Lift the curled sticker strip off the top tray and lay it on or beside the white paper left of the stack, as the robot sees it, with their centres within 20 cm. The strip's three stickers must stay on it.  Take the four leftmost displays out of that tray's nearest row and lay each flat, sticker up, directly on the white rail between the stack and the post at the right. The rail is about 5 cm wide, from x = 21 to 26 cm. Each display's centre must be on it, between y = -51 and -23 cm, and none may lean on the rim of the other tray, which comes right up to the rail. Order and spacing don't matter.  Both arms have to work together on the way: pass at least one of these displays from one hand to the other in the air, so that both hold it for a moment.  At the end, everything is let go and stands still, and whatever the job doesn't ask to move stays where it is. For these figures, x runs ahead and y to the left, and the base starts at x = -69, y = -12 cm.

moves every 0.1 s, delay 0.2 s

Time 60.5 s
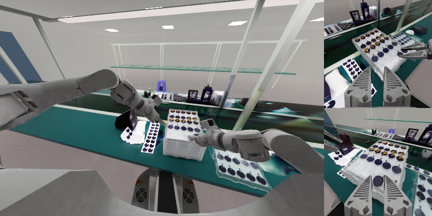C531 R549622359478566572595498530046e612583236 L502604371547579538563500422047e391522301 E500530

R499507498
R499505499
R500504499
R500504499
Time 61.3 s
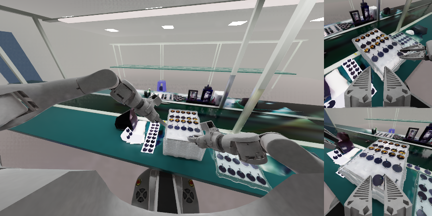C531 R549625359478566572595498530046e612583235 L502604371547579538563500422047e391522301 E500530

R500502499499500500479
R502502499500500500485
R502503499500500500486
R502503499500500500486
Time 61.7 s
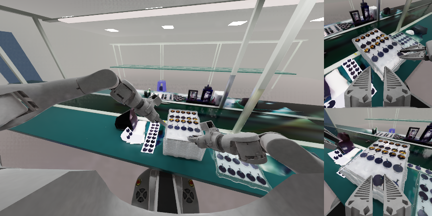C531 R548625359478566571595499531040e612583235 L502604371547579538563500422047e391522301 E500530

R502502499499500499486
R502498501
R503494503
R504488505501500500490
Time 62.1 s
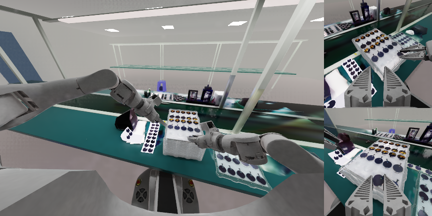C531 R548625359478566571595499530040e612583234 L502604371547579538563500422047e391522301 E500530

R505483507503500501490
R503486504503499501490
R502489502
R500494501
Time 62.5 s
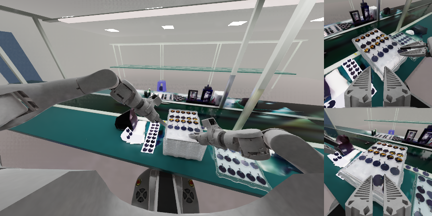C531 R550621361478565573595499530040e612583236 L502604371547579538563500422047e391522301 E500530

R499497500
R499498500
hold
hold
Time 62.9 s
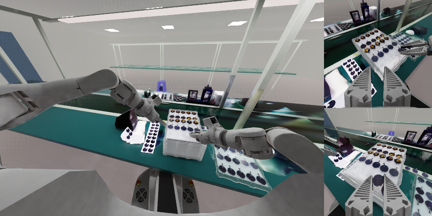C531 R551619361477564573595499531040e613582236 L502604371547579538563500422047e391522301 E500530

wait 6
R508499505500501500490
R516499509500502500490
R529500516500504500490
R540500521500505500490
R551501526499506500490
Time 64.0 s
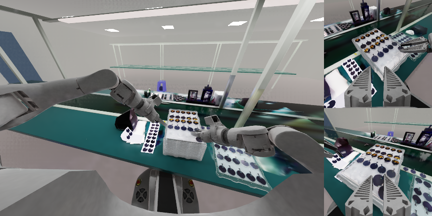C531 R555617364478564574596499529040e614581237 L502604371547579538563500422047e391522301 E500530

R556502528498506500490
R559502531499506500490
R560503533500507500490
R559507533500507500490
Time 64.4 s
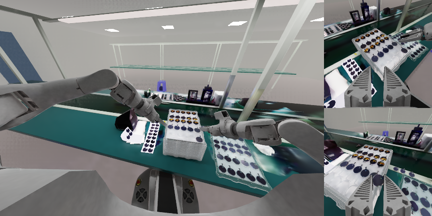C531 R575617374484565575598499522040e616578240 L502604371547579538563500422047e391522301 E500530

R558509534500507500490
R556515533499507500490e501498521
R556516534500507499490e499500523
R554519535500507500490
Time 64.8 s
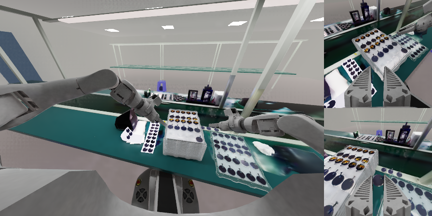C531 R599621386491566575599500512040e619576246 L502604371547579538563500422047e391522301 E500530

R554521535501507500490
R554523535501508500490
R552526534501508500490
R550526535501507500490
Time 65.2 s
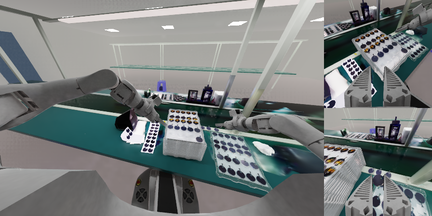C531 R620632398498567574600499503040e618576255 L502604371547579538563500422047e391522301 E500530

R549525535501507500490
R544521532502506501490
R537518529502505501490
R525520521501504500490
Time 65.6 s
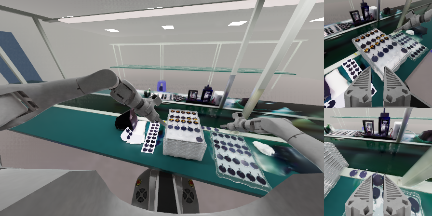C531 R640646409506567574600498493040e613577268 L502604371547579538563500422047e391522301 E500530

R514521515
R505523507
R500522502
R497516500
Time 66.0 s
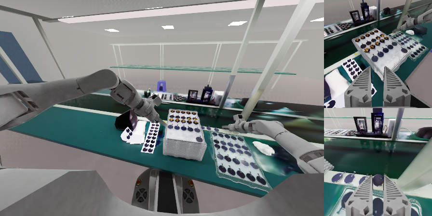C531 R650655416509567574599498489040e607578280 L502604371547579538563500422047e391522301 E500530

R497512499
R498509499
R498509498
R498506499
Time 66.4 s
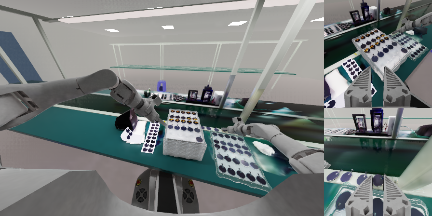C531 R650660416509566574599499488040e605579282 L502604371547579538563500422047e391522301 E500530

R498504499
R498502500
R498502500
R498502500
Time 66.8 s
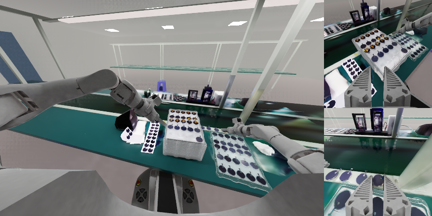C531 R650661415509566574599499488040e604579282 L502604371547579538563500422047e391522301 E500530

R498502500
R499502500
hold
hold
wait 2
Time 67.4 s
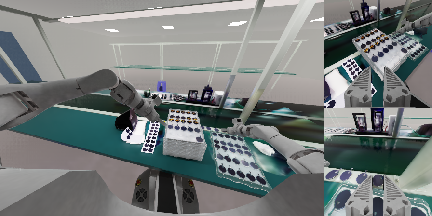C531 R650662415509567574599499489040e604579282 L502604371547579538563500422047e391522301 E500530

R500500500500500500514
R500500500500500500506
hold
hold
hold
